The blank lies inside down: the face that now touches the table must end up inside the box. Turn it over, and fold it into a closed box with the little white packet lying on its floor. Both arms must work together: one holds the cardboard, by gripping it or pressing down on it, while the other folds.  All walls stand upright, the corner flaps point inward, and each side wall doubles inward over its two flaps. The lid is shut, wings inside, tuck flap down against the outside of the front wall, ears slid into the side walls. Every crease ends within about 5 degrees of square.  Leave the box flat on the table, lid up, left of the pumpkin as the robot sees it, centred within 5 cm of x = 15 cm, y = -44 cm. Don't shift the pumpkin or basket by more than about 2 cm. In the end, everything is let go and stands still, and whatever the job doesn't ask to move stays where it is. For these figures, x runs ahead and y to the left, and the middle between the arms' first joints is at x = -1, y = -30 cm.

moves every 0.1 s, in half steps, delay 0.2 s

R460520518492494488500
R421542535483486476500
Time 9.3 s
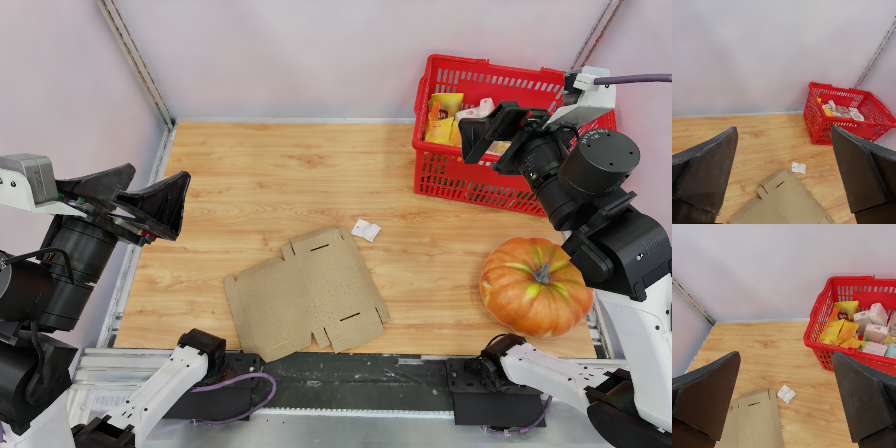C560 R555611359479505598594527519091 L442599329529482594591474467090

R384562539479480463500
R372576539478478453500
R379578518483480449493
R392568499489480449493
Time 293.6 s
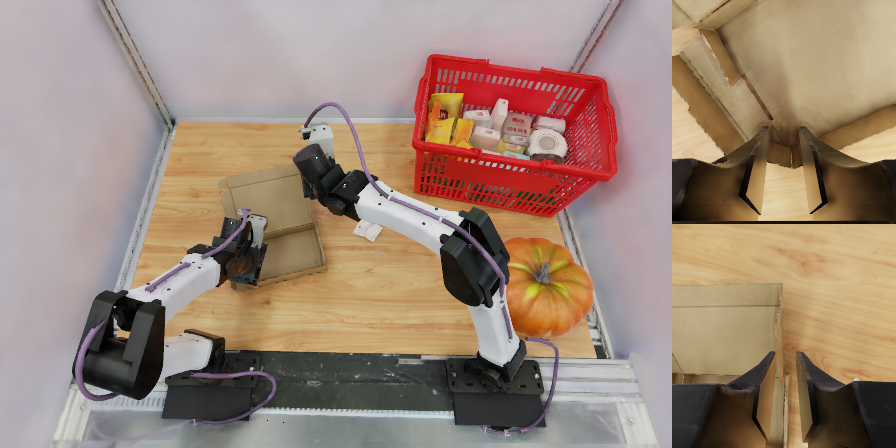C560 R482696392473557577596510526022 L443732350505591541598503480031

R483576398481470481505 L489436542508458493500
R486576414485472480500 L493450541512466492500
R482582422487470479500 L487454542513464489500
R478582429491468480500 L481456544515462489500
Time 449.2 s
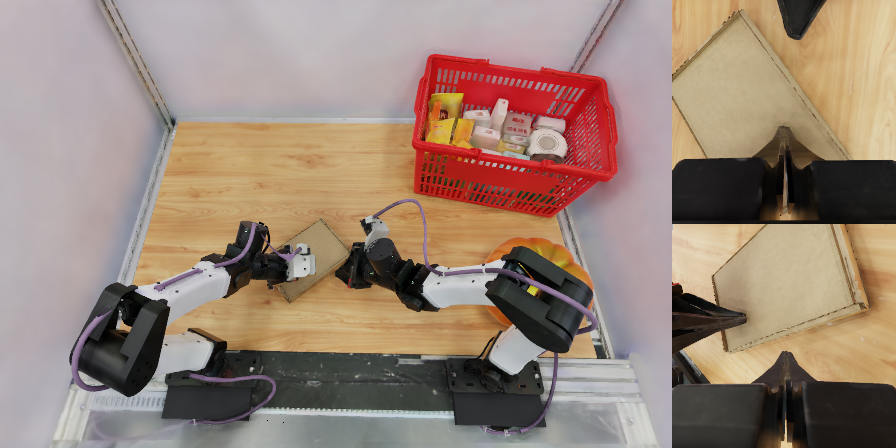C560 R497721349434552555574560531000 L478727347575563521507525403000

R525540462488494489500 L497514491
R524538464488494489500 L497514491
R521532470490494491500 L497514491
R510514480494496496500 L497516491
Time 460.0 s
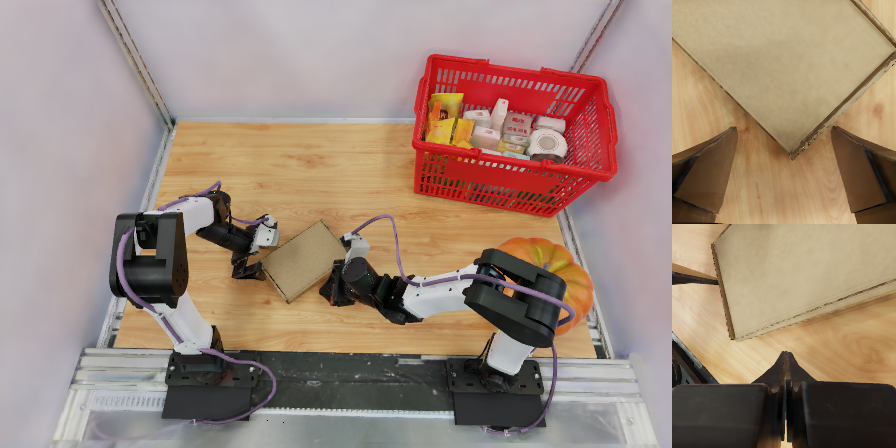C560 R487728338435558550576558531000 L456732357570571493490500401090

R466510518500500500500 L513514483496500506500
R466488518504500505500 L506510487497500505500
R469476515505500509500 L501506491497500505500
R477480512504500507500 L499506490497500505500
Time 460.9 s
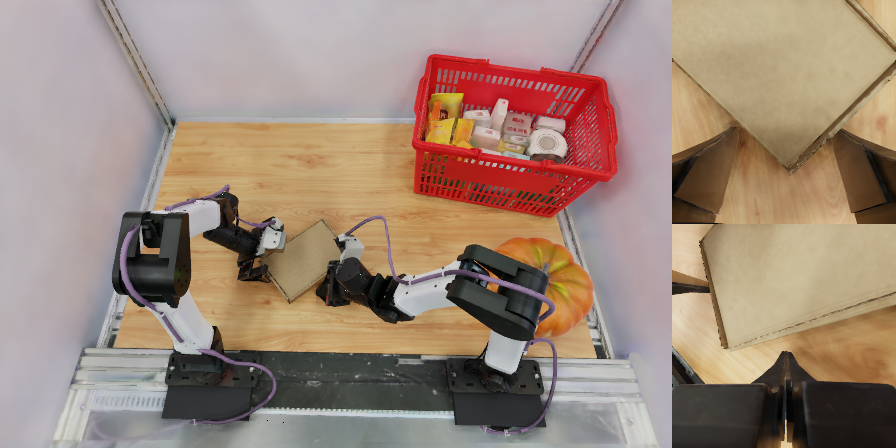C560 R484732339436560549577557530000 L458734356570571492489500401090

R495494504 L498502494
hold
hold
hold
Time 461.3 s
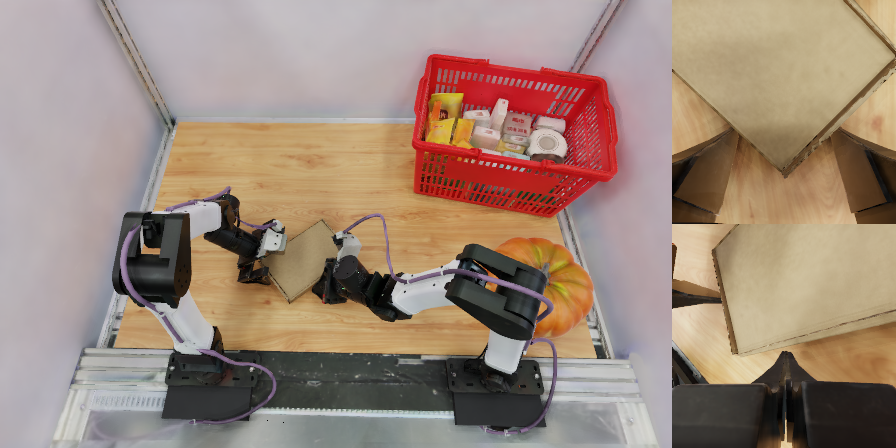C560 R483731340435558549575558531000 L458734355569572491489499401090

hold
hold
hold
R499502503
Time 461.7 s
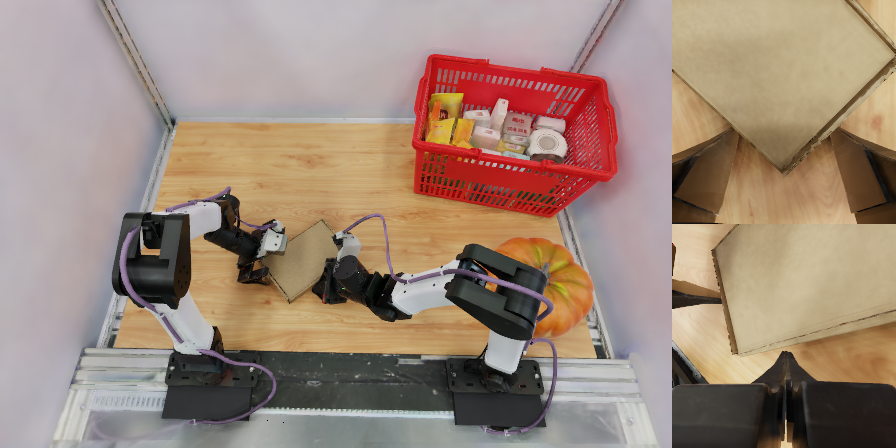C560 R483731340435558549575558531000 L458734355568572491489499401090

R496502506
R492502509
R493502511
R495502510
R498504511
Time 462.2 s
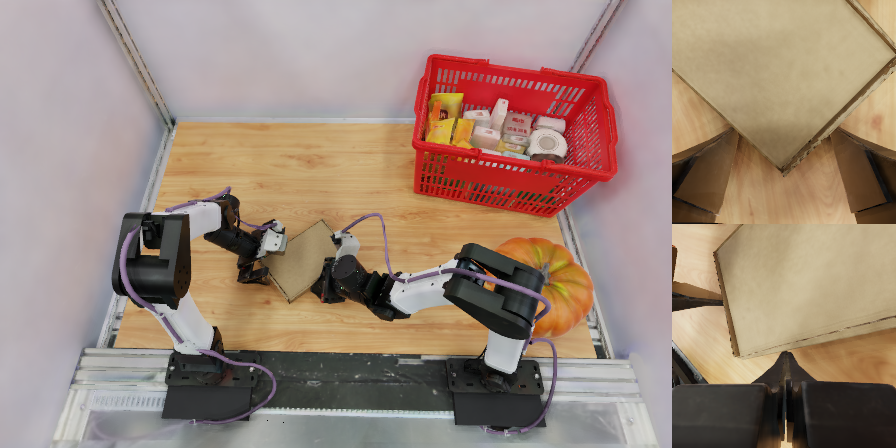C560 R481731341435558550575558531000 L458734355568572491489499401090

R499504511
R501504510
R502504506
R504504505
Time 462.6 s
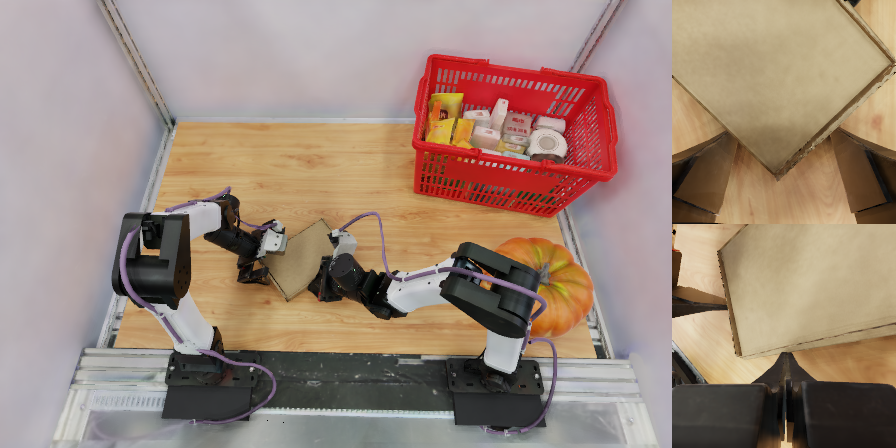C560 R480730341435557550575558531000 L458734355568573491489499401090

R504504505
R504504505
R504504505
R504504505
R504504505
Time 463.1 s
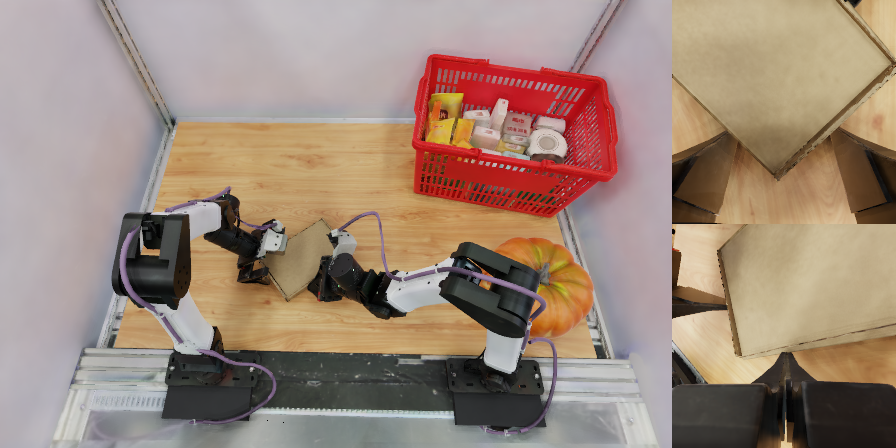C560 R480731341435557549575558531000 L458734355568573492489499401090

R503504503
R503504503
R503502503
R503500503
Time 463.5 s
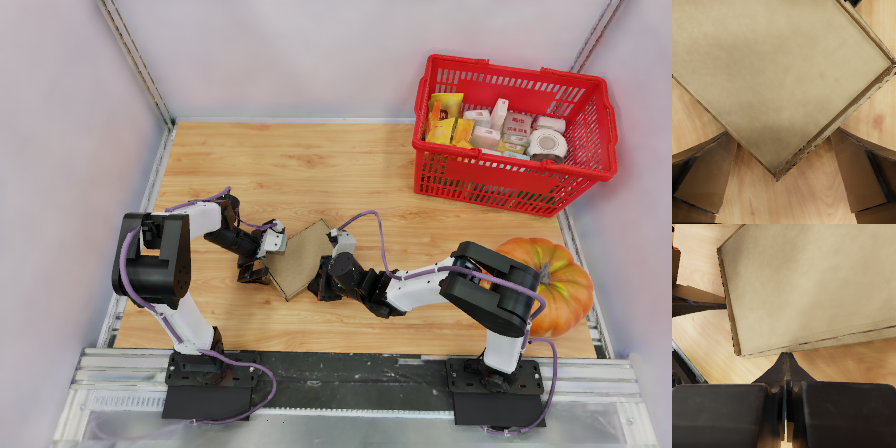C560 R480731341435558548575558532000 L458734355568573492489499401090

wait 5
R499498503
R497498505
R496498508
R494498508
R492498509
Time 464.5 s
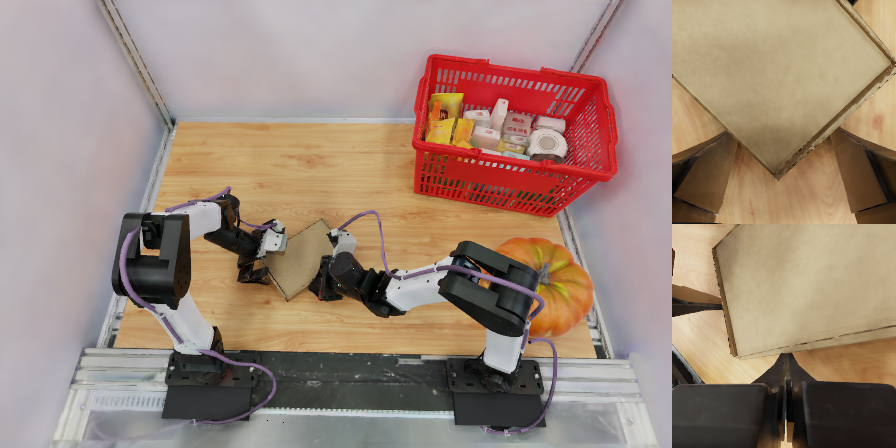C560 R480731342435559549576557531000 L458734355568573492489499401090

R493498511
R493498511
R493498511
R493498511
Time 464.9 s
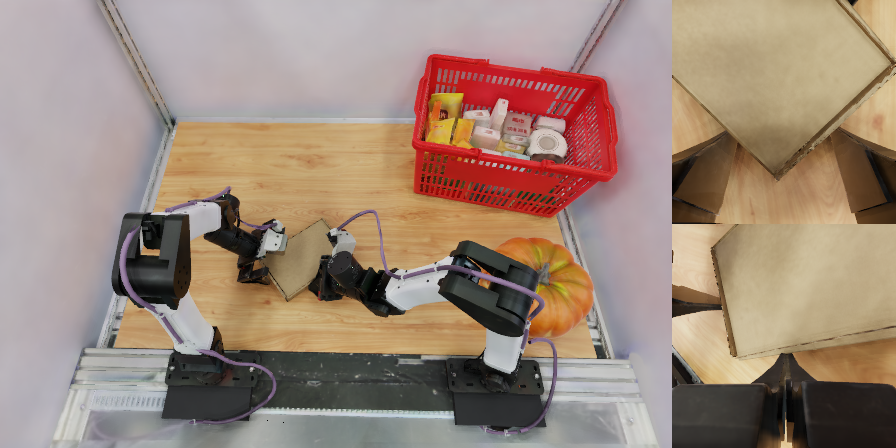C560 R480731342436559548576557531000 L458734355568573492489499401091

R493496511
R492496509
R492492509
R494492508
R494490506
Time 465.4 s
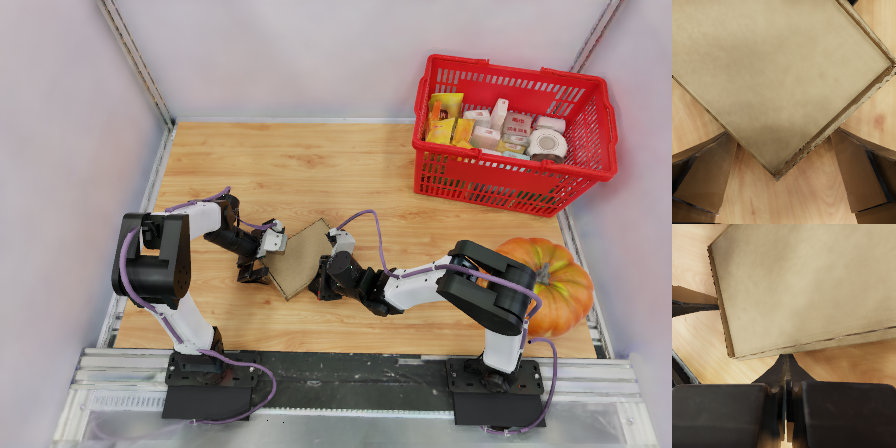C560 R480732342436560548576556531000 L458734355568573492489500401091

R494490506
R496490506
R496492506
R495492504
R495492504
R495492504
R495492504
R495492504
R495492504
R495492504
R494492502 L501500496
R494492502 L501500496
R496494501 L501500496
R496494501 L501502496
R496494501 L501502496
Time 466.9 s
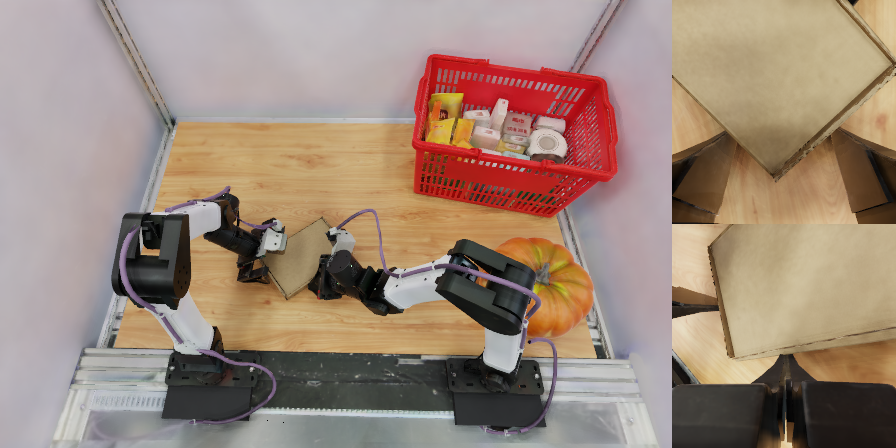C560 R480732342436559548576557531000 L458734356568573492489500401091

R498496501 L500502494
R498496501 L500502494
R498496501 L502502493
L502502493
L503502495
R496496501 L504500492
R496496501 L504500492
R495496504 L505500490
R493496504 L507500489
R493496504 L508500487
R493496504 L509498484
R495500504 L511498482
R497502503 L513500481
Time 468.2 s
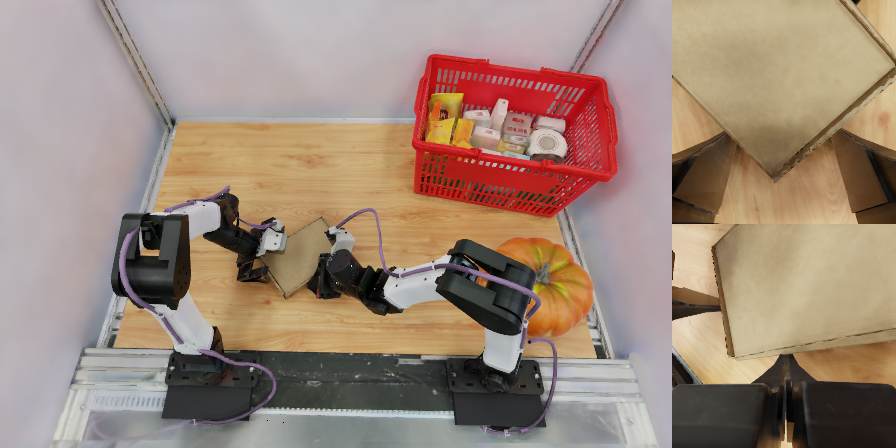C560 R479731343435558549575558532000 L457734357568573494489501401091

R499502503 L512502479495500497500
R499504503 L512502479493500498500
R499502503 L512502479495500497500
L513502481493502498500
